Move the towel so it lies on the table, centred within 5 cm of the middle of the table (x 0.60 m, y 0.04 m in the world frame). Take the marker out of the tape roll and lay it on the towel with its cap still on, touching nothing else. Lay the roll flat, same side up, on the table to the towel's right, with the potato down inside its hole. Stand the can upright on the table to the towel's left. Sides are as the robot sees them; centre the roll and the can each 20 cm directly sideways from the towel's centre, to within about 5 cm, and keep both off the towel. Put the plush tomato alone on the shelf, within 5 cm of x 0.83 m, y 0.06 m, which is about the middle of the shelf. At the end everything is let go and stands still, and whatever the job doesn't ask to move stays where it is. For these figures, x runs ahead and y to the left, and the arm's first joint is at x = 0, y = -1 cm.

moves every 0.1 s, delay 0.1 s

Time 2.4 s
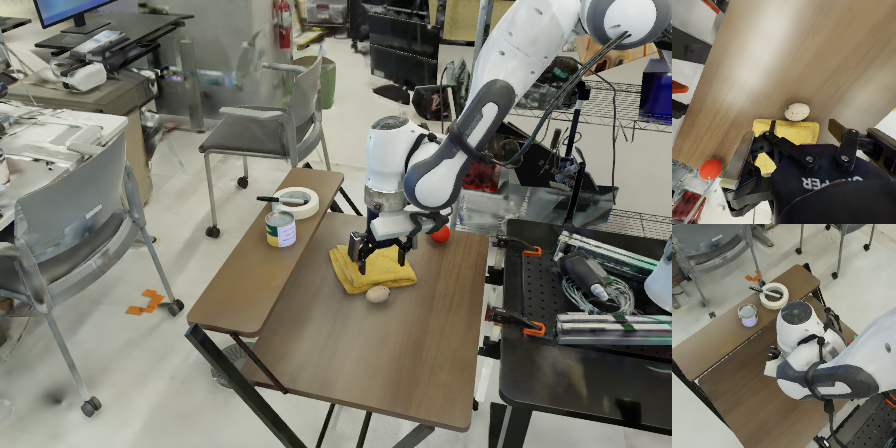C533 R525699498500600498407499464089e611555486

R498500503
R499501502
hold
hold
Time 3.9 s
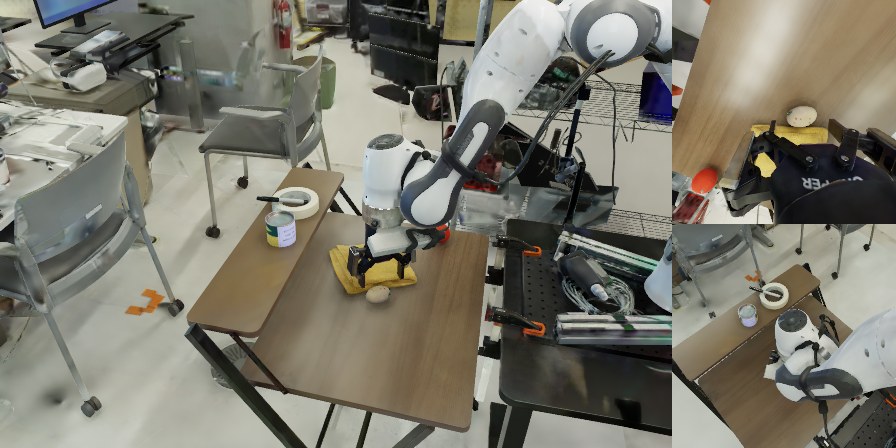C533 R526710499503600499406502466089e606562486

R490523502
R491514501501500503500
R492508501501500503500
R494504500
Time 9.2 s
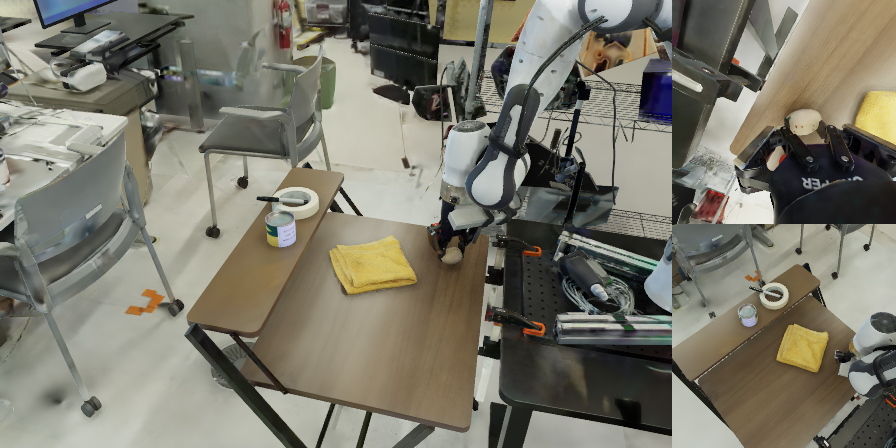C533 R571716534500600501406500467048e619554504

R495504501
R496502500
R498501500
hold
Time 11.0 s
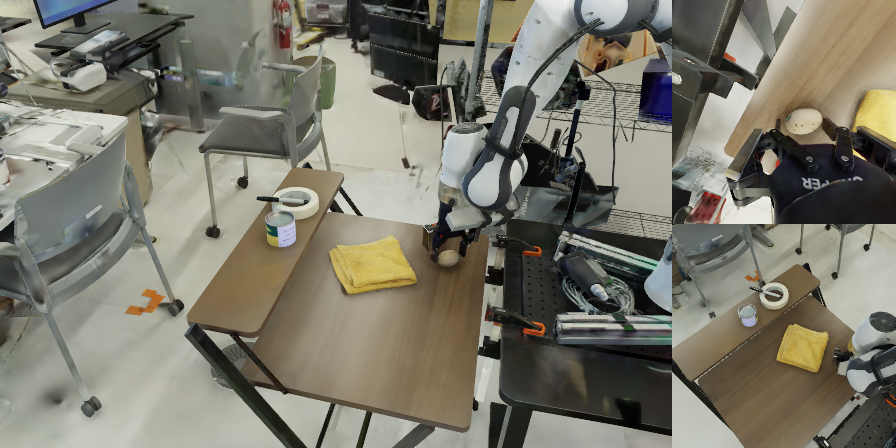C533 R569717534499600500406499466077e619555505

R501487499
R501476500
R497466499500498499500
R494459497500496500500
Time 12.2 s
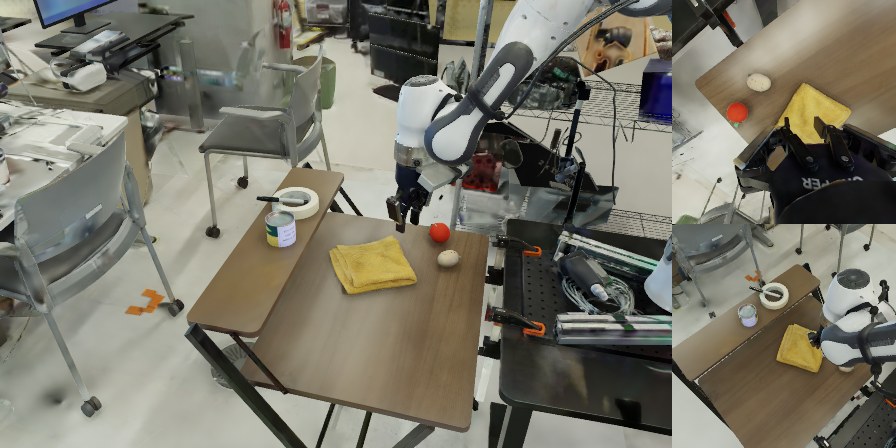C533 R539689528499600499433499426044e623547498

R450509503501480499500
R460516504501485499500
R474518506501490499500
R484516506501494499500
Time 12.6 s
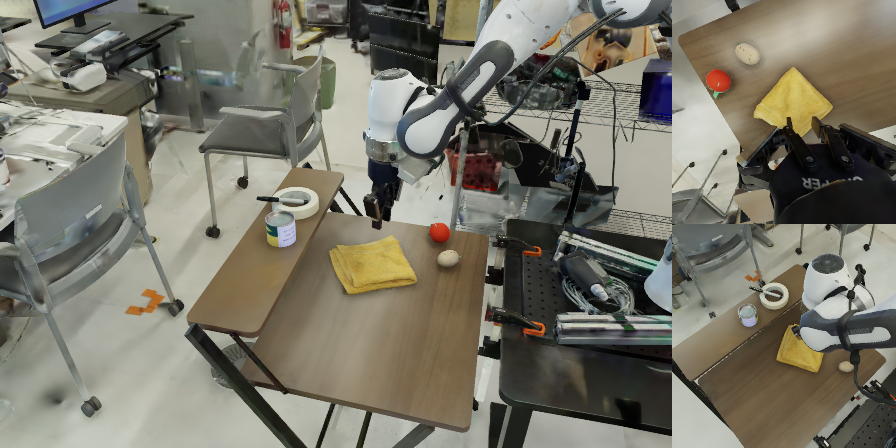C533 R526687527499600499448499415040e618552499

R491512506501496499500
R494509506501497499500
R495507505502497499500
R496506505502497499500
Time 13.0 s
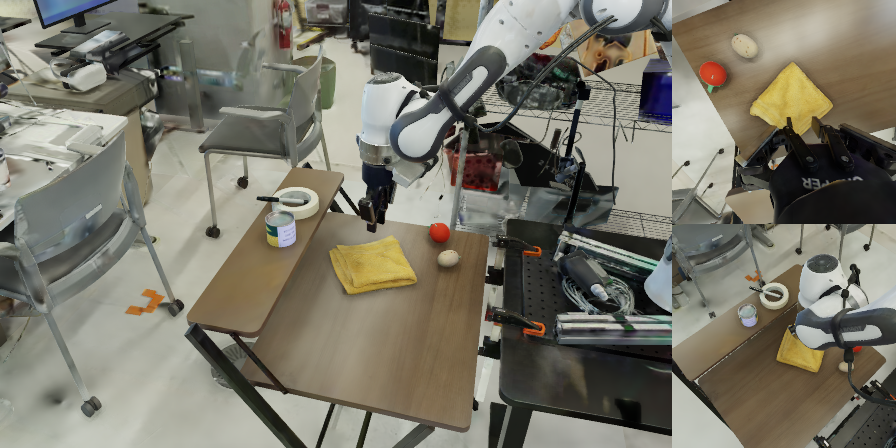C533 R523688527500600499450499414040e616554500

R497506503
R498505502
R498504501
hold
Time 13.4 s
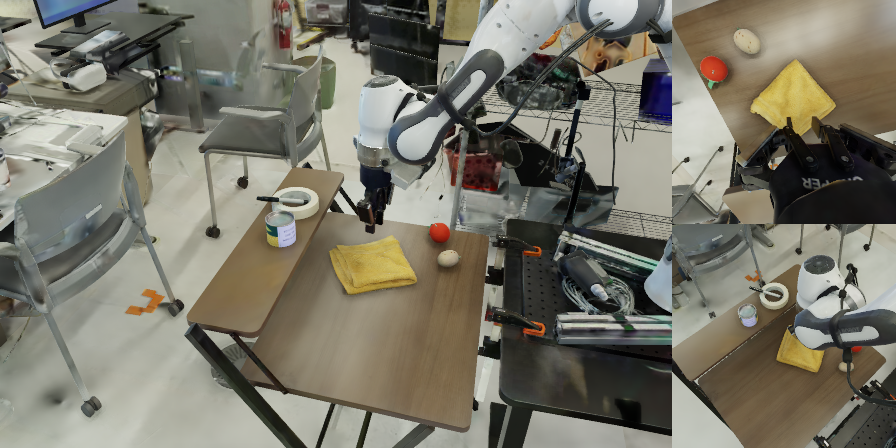C533 R523690528501600500452500412040e615556500

hold
hold
R501498500
R502498500
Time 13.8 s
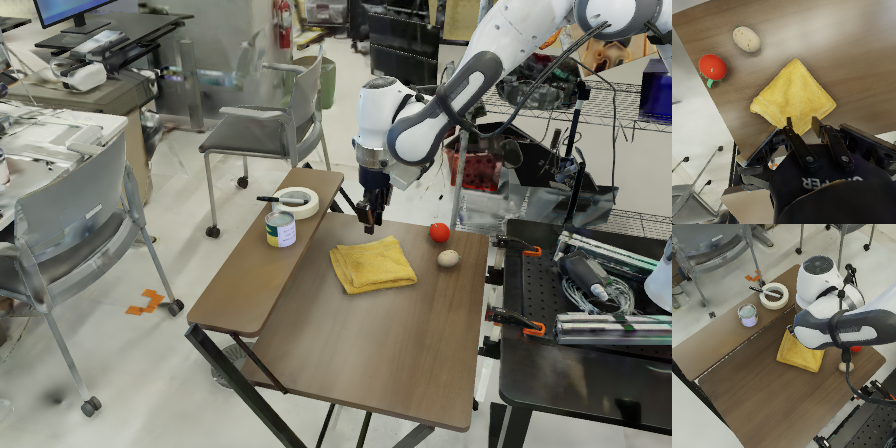C533 R522690529501600500452500412040e614557501

R502498500
R502499499
R502499499
R502499499
R502499499
R502510500
R502521501
R501539502
R499555504
R493559506
R488557509
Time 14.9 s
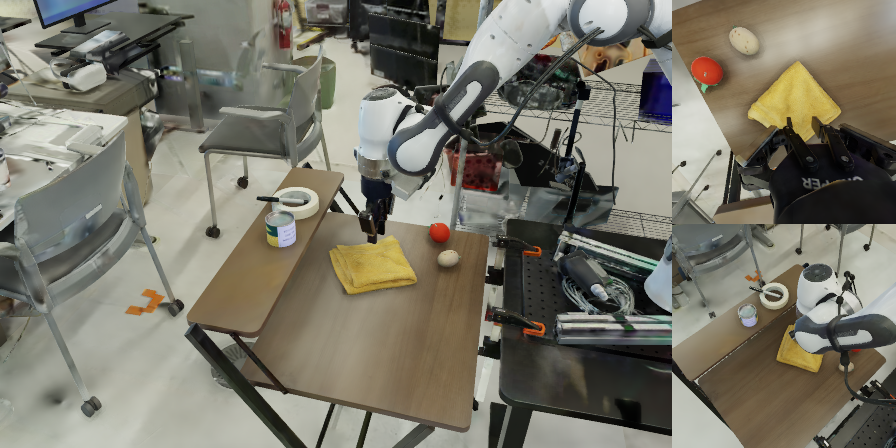C533 R524699528502600499452500412040e612561502

R485546510501501503500
R485535509502501503500
R486523508502500503500
R488515507502500502500
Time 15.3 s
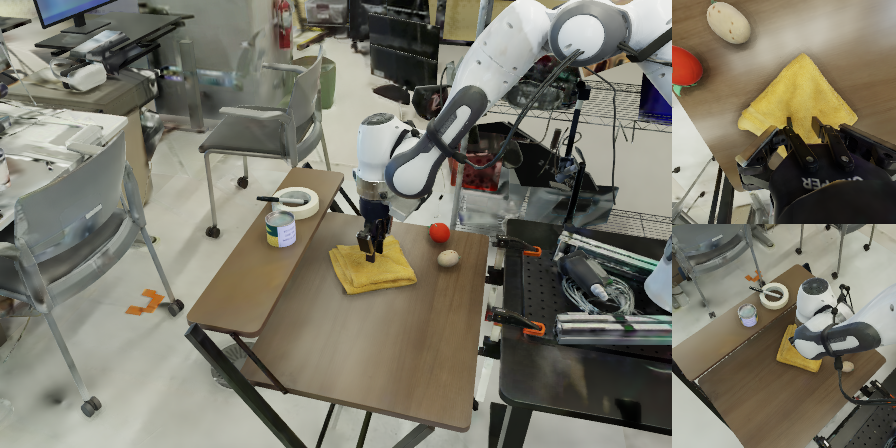C533 R524711528502600498452499413040e608569504

R490510507503500502500
R491508506503500502500
R493507505503500502460
R494507504502500502460
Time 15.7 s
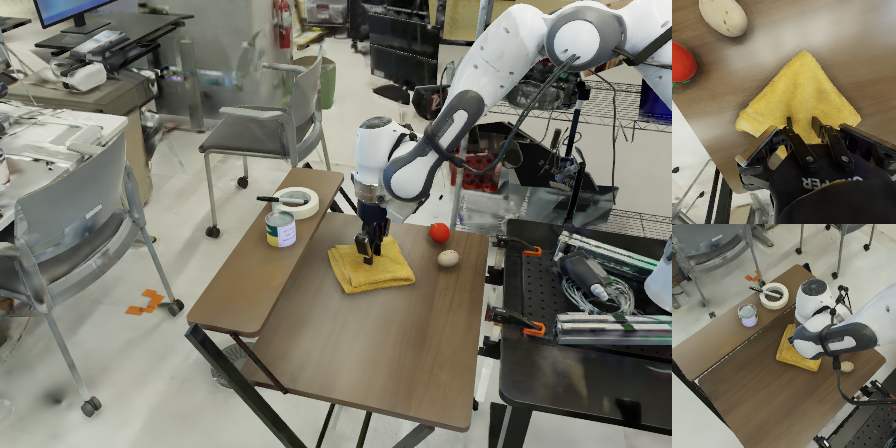C533 R522713529502600498452499413039e607571505

R495506504502500502462
R497506503502500502473
R499506502502500501482
R501506501502500501490
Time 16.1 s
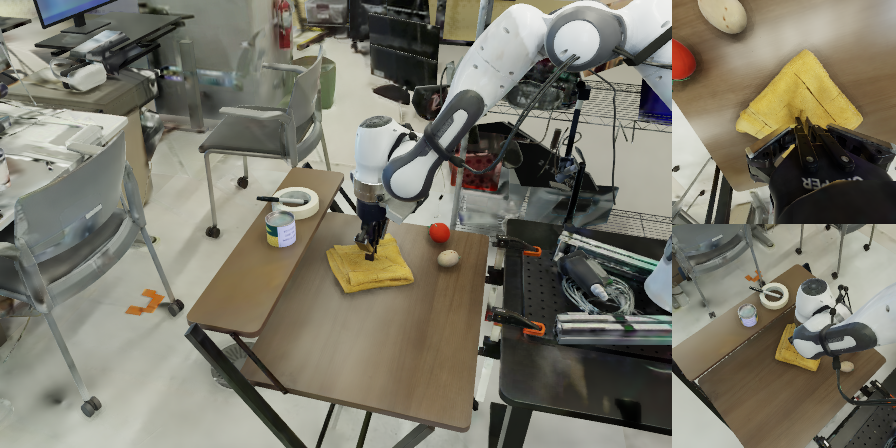C533 R522713529501600498452499413010e607571505

R502505501502500501490
R503504501502500501490
R503504501
R503504501
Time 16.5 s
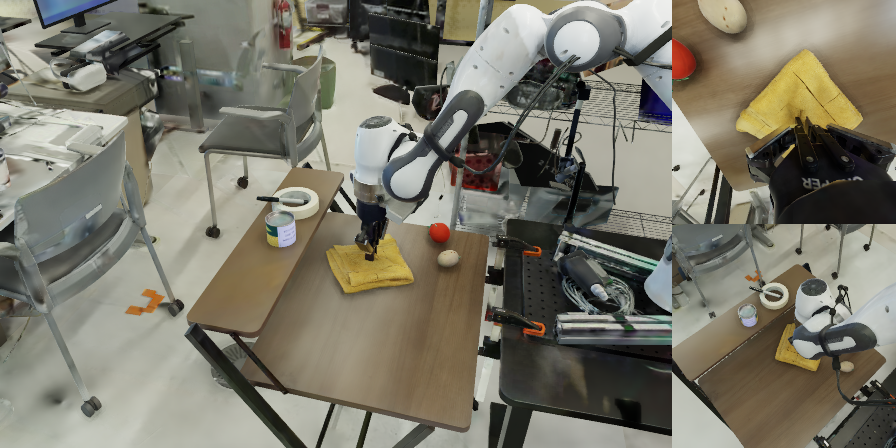C533 R522713529501600498452499412010e607571504

R503504501
R503504501
R503504501
R503503500
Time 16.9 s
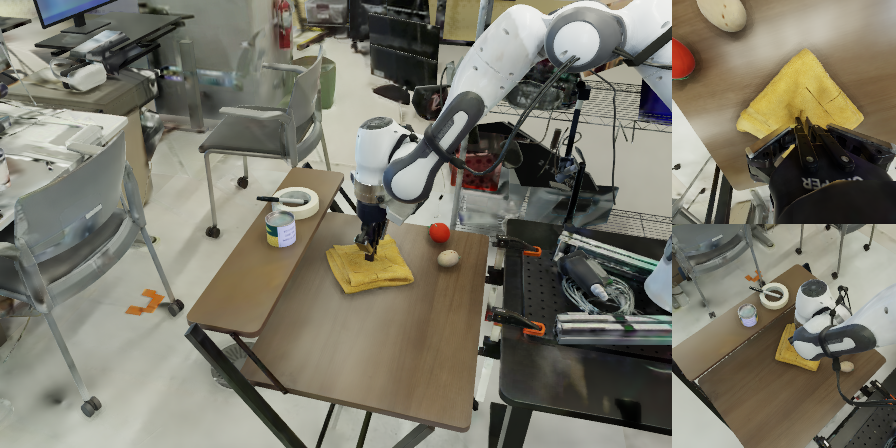C533 R522713529500600499452500412010e607571504

R503502500
R503502500
R503502500
R503502500
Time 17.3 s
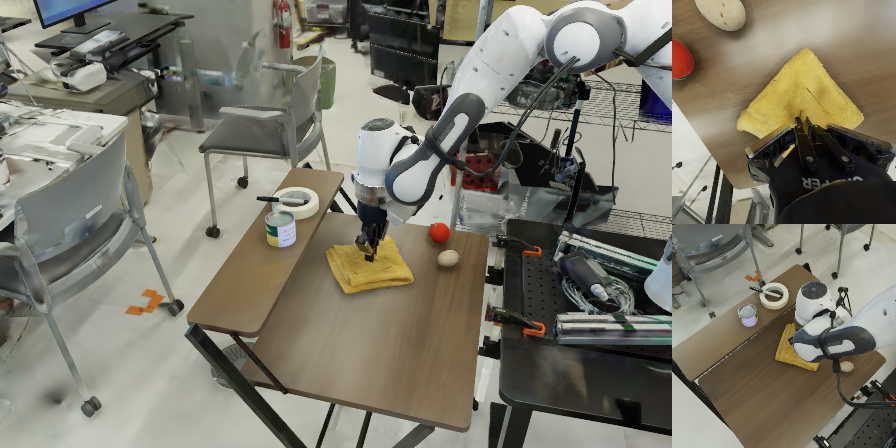C533 R522713530499600500452500412010e607571504

R503501500
R503501500
R503501500
R502501500
R502501500
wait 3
R501491499
R501481499
R502470491499505500491
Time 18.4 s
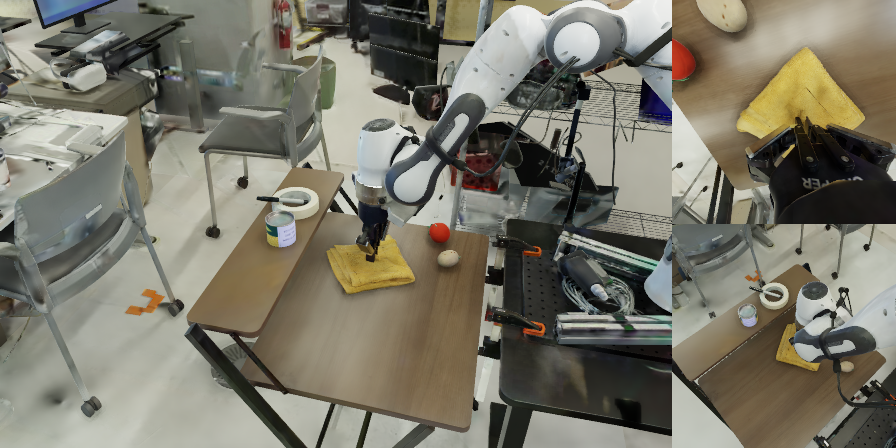C533 R522713530500600500452500412010e607570503

R502460483499510500491
R503457466499520500491
R504457450499528500491
R505466439499532500491
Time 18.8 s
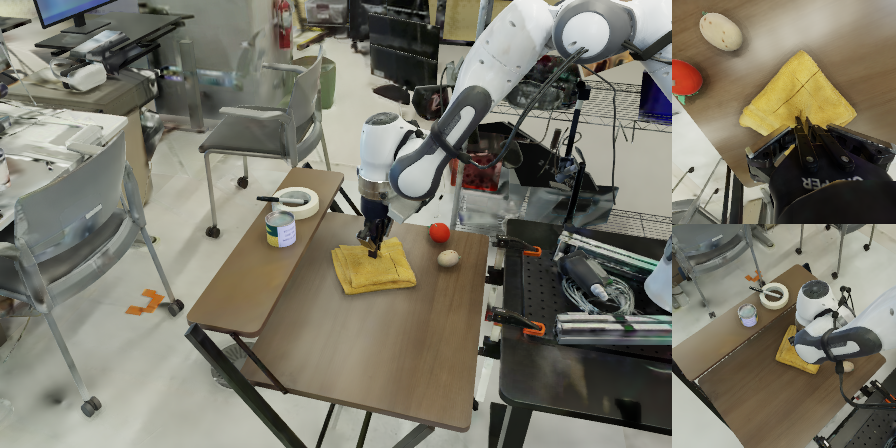C533 R524708526500600501441501419010e608566501

R506474436499532500491
R504488445499528501491
R502499456499524502491
R499508474499516502491
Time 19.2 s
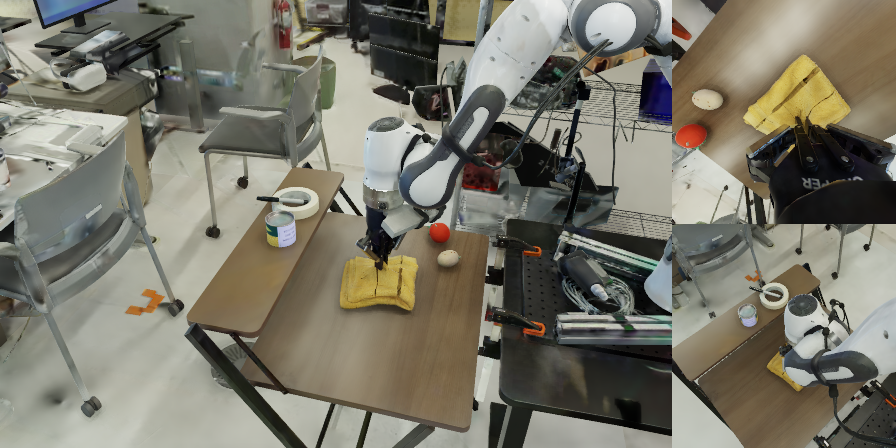C533 R527704509502600501420502440010e609559491

R496513487498510502491
R492512495498506503491
R489512498498504503491
R487509498498502503491
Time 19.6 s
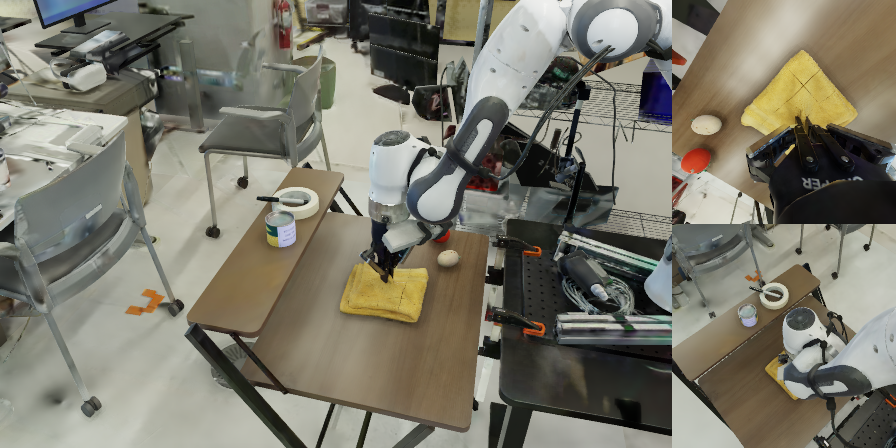C533 R530709505503600501415503448010e607560488

R486505496498501503491
R484501496498501503491
R484498496498501503491
R484496496498501502491
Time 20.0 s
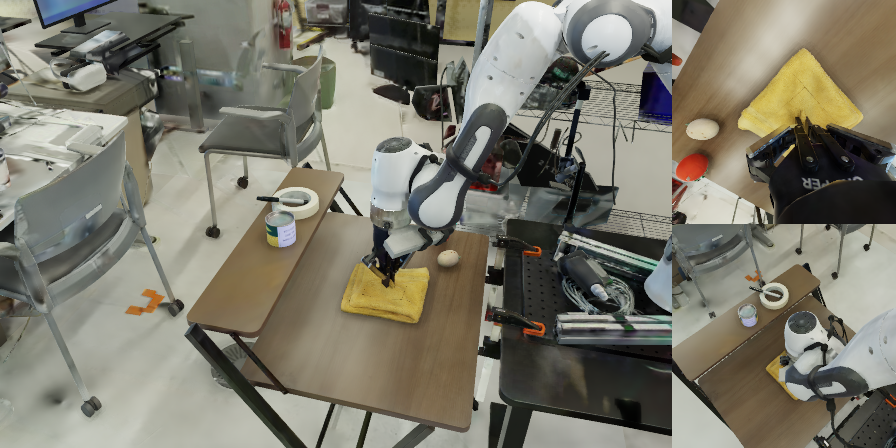C533 R530712505502600501414503449010e606562488

R484495496498501502491
R484495496498501502491
R484495496498501502491
R485496496
R489498495
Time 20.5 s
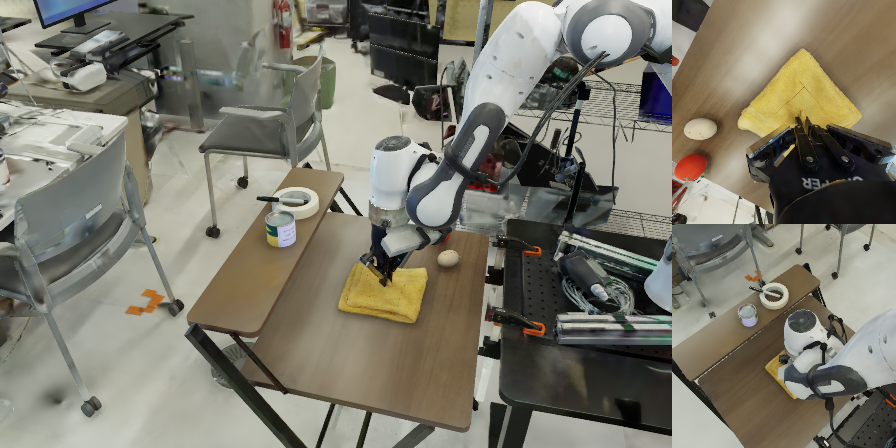C533 R528711505501600501413501450010e606562488

R494500496
R499501497
R501501499
R502500500
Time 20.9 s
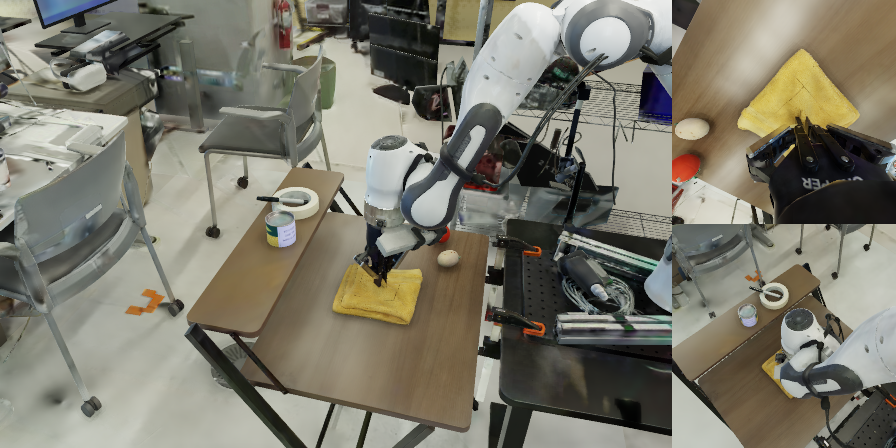C533 R526711504500600500414500450010e605563488

R502499500
R502499500
hold
hold
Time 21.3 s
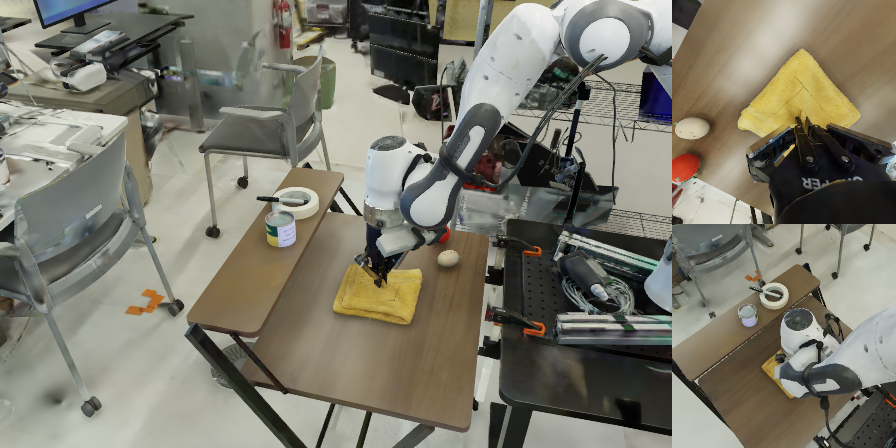C533 R526712504500600500414500449010e605563488

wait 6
R501499500500500500517
R501498500500500500517
R501499500500500500517
R501499500500500500508
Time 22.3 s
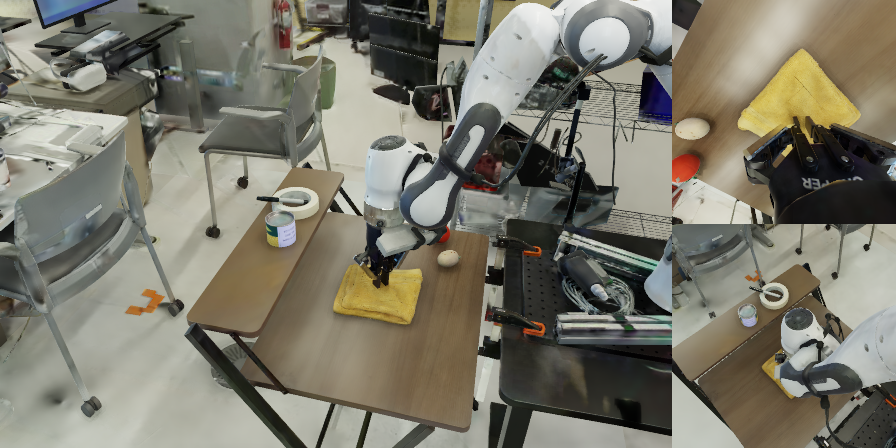C533 R526712504500600499414500449022e605563488

R500488500500499501500
R500477500
R489459507501491504500
R480445513501485506500
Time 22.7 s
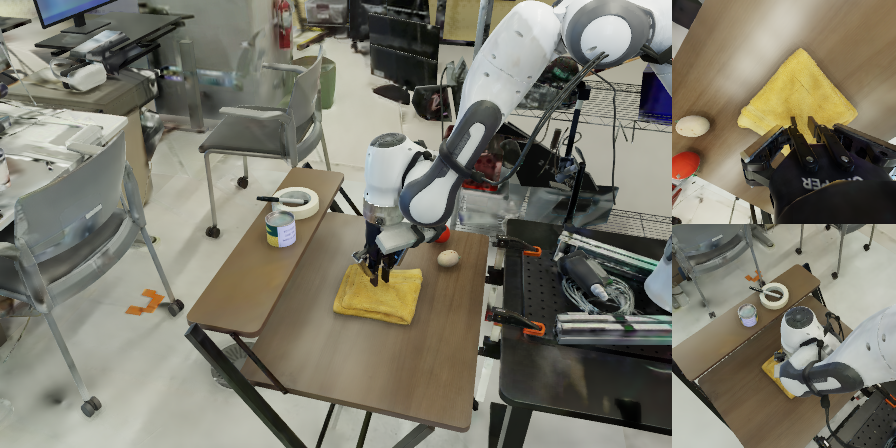C533 R525709504499600499415499448026e606561488

R467437523502475510518
R458434530503468512518
R452440535505463514516
R449448536507460515507
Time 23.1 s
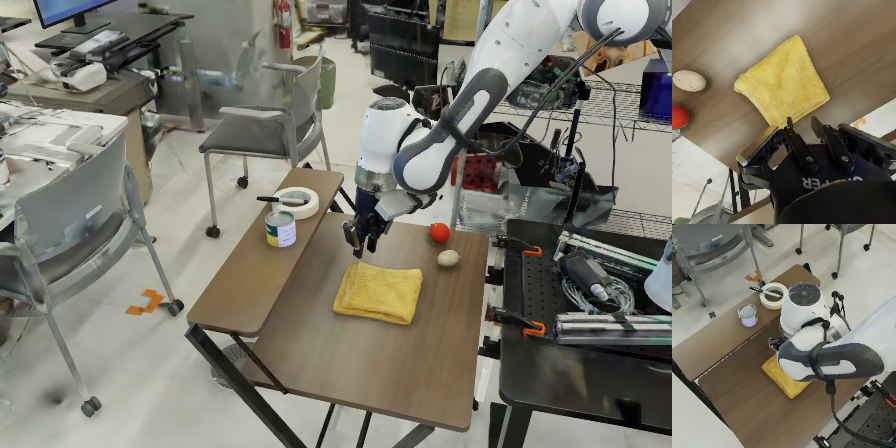C533 R514691509488599499430491429042e612555491

R447456535509460515500
R445461533510460515500
R441465533512460516500
R438468533514460517500
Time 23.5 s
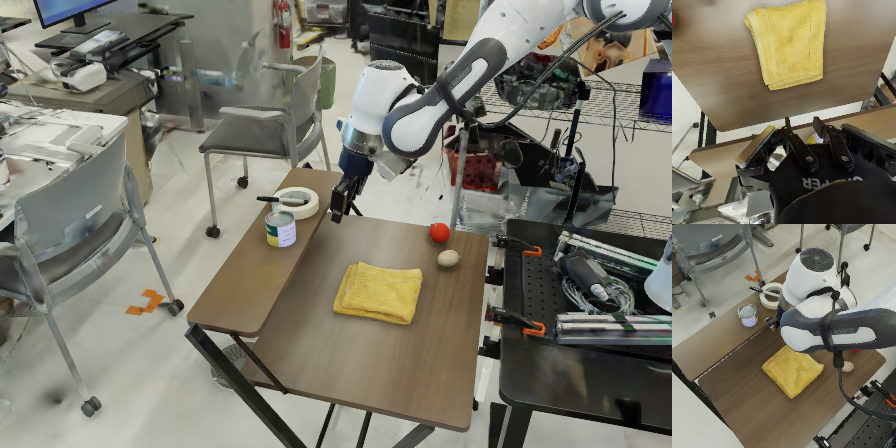C533 R501674519474597497466488407045e616554498

R433472535515461518500
R429474537516462519500
R424477538517464519500
R420480540518467519500
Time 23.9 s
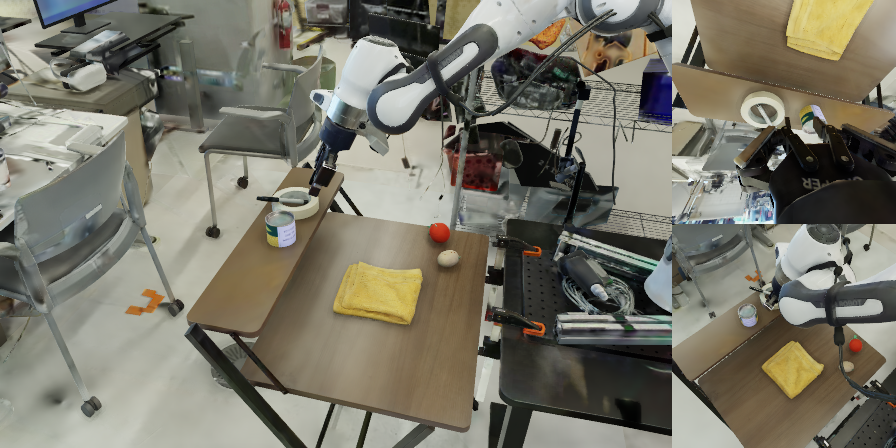C533 R485662528460592496507499400045e616559505

R424488536516473516500
R429496532514479513500
R442506525510485510500
R451512520508489507500
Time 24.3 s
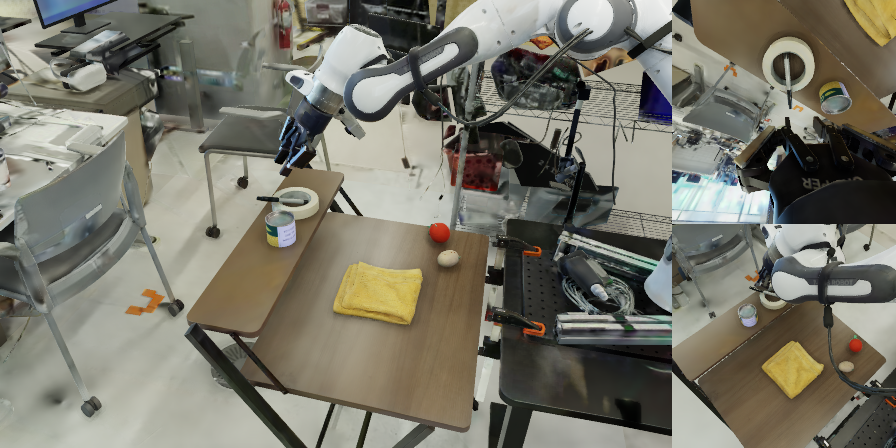C533 R467655536448585496534516407045e611571511

R461517514506493505500
R468518510505496504500
R476515506504498503500
R483512505504499502500
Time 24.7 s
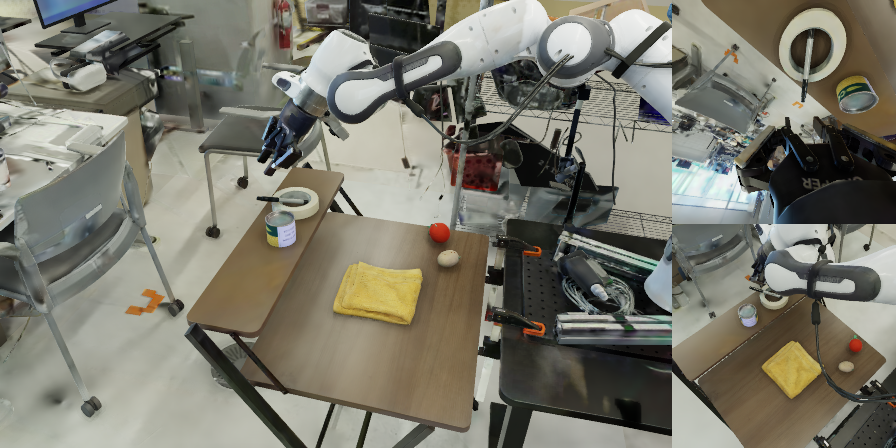C533 R458658539444583494540521411045e606582511

R488509504504500501500
R491507504503500501500
R493506503
R494506503
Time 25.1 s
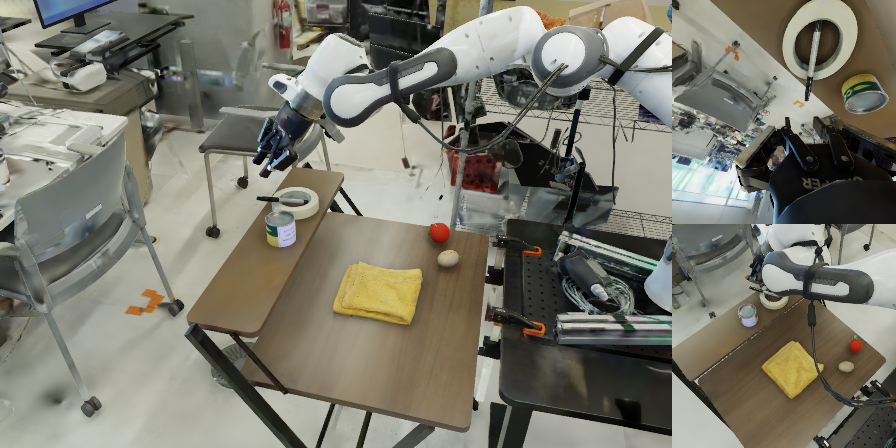C533 R456658540443582495541523412045e604586510

R495506502
R496505501
R497503501
R499500502
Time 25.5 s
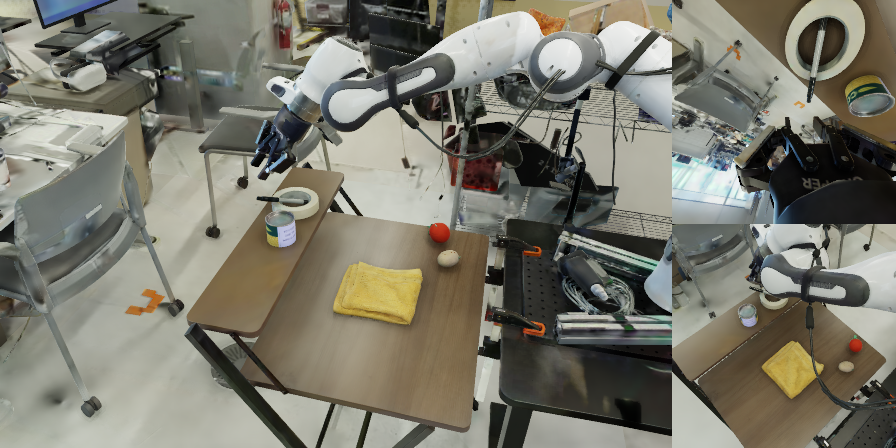C533 R455660540443582496541524412045e603589510

R500499502
R501498501
hold
hold
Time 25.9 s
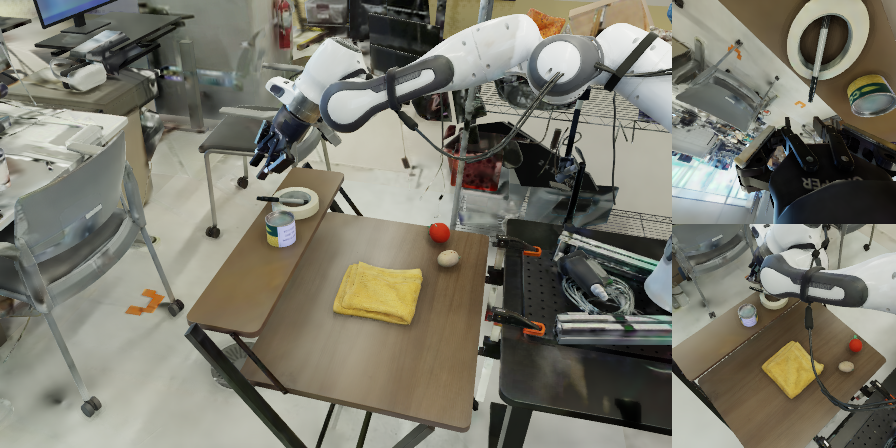C533 R454660541443582496541525412045e603590509

hold
hold
hold
hold
hold
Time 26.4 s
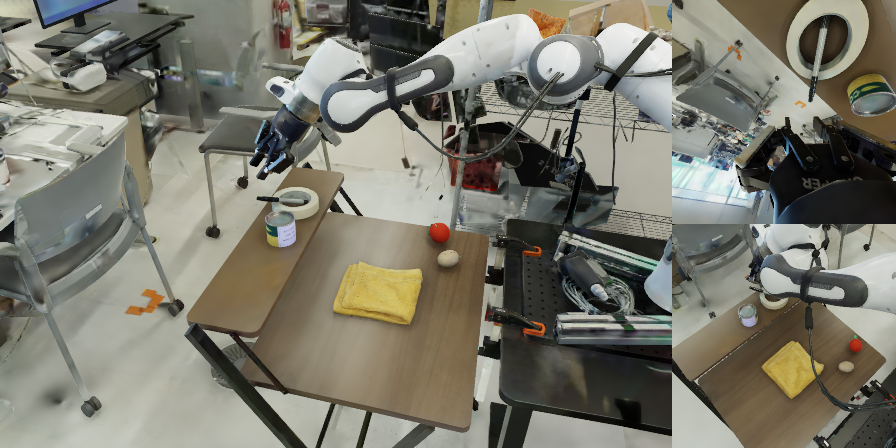C533 R454660541443582496540524412045e603590509

R503509499500501500500
R504519498
R506531498499503500500
R506540498498504501500
R505539498498503502500
R503535498499502502500
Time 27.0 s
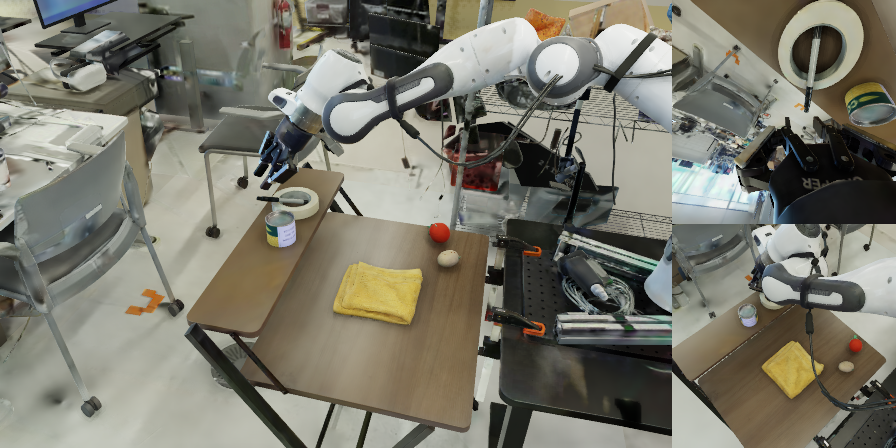C533 R457668540444583497539523411045e603591510

R502526499
R501519499
R500511500
R499507500
